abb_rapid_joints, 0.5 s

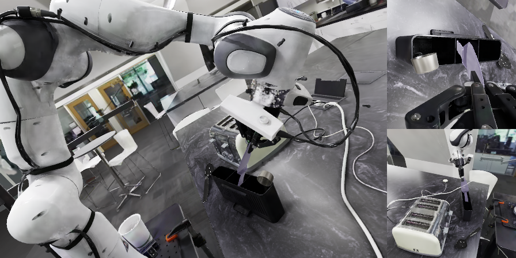R joints 4 21 -21 -109 29 95 -51, 490 -33 223, -36 49 -79, -23 78 59, 1. Camera 304 -536 522, 14 94 -30, 84 -27 -47
MoveAbsJ [4.0,21.4,-21.4,-108.9,28.8,95.5,-51.1], vmax, fine, tool0;
g_MoveTo 1.1;

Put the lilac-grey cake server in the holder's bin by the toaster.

MoveAbsJ [6.9,16.8,-16.9,-103.3,19.4,91.7,-63.3], vmax, fine, tool0;
g_MoveTo 0.0;
